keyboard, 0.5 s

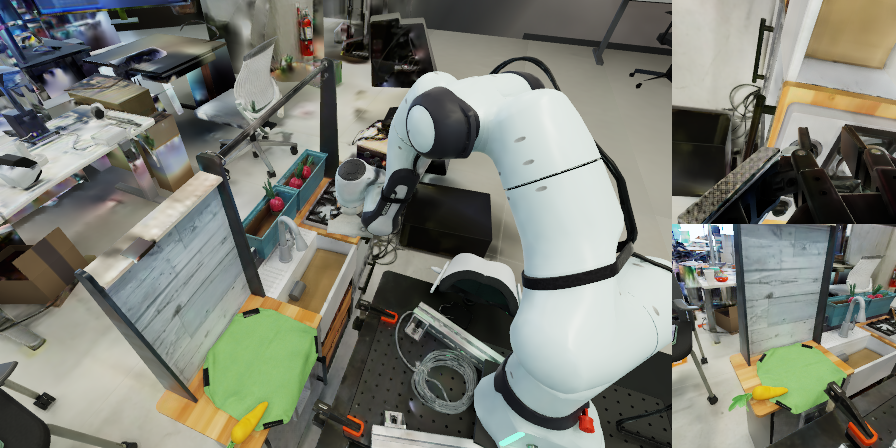R 49 795 823, 3 93 38, -99 -2 13, 25. Camera 911, 0 69 72, 100 0 0

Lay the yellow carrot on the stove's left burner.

> a17 f1 s71 k3 e3
